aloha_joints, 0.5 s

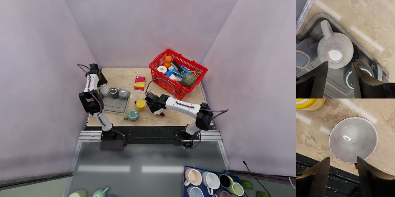R joints 59 90 70 -49 17 23, 198 -44 136, 41 14 -90, 51 -86 10, 52. L joints 15 110 95 -45 -6 -19, 436 431 145, 43 23 -87, 56 -82 6, 43. Camera -164 18 969, 48 0 -88, -1 -100 0
[0.268, 1.922, 1.666, -0.794, -0.111, -0.327, 0.50, 1.023, 1.568, 1.227, -0.859, 0.293, 0.405, 0.60]

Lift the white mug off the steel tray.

[0.310, 2.177, 1.971, -0.950, -0.346, -0.488, 0.50, 1.023, 1.568, 1.227, -0.859, 0.293, 0.405, 0.60]
